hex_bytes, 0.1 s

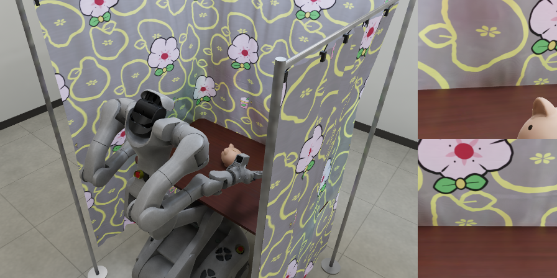R 233 1067 1318, 61 35 71, 76 -1 -65, 119. L -37 1112 1604, 88 29 39, 45 -19 -87, 119. Camera 1236, 0 56 83, 100 0 0

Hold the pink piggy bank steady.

80080080080080080002E7838928A970A7A68EA021
